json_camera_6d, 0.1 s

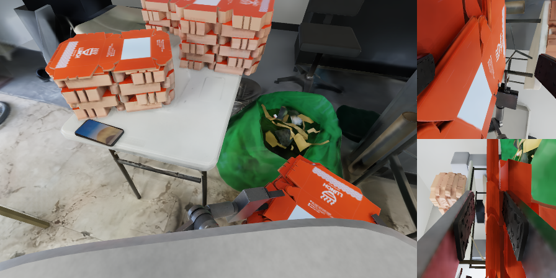R 628 306 756, -29 -74 61, 0 63 77, 24. L 243 231 752, 89 0 46, 34 -67 -66, 94. Base. Head -6 50. Camera 564, 0 -64 -77
{"right": {"position": [0.628, 0.306, 0.756], "rotation": [0.957, -0.224, 0.182, 0.001, 0.633, 0.774], "gripper": 0.024}, "left": {"position": [0.243, 0.231, 0.752], "rotation": [-0.310, -0.741, 0.595, 0.345, -0.671, -0.657], "gripper": 0.094}, "base": [0.000, 0.000, 0.000], "head": [-0.104, 0.873]}

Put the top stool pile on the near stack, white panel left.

{"right": {"position": [0.628, 0.306, 0.756], "rotation": [0.957, -0.225, 0.183, 0.001, 0.633, 0.774], "gripper": 0.023}, "left": {"position": [0.245, 0.232, 0.751], "rotation": [-0.310, -0.741, 0.595, 0.345, -0.671, -0.657], "gripper": 0.094}, "base": [0.000, 0.000, 0.000], "head": [-0.104, 0.873]}
